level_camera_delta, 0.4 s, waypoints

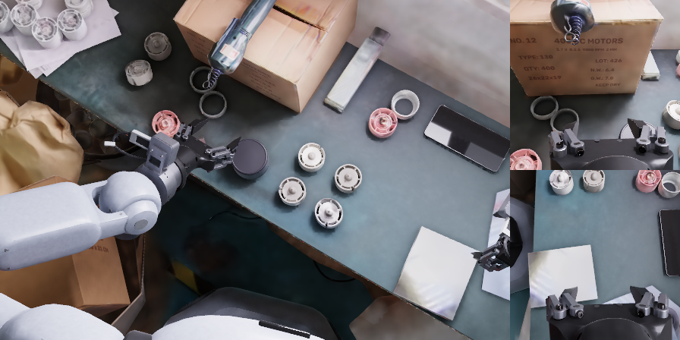R 401 1149 148, -13 98 15, 53 -6 84, 79. L -62 1225 361, 48 64 60, 84 -12 -53, 73. Camera 1329, 0 97 22, 100 0 0

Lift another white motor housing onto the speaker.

R500500500500500500501 L363514566502472494501
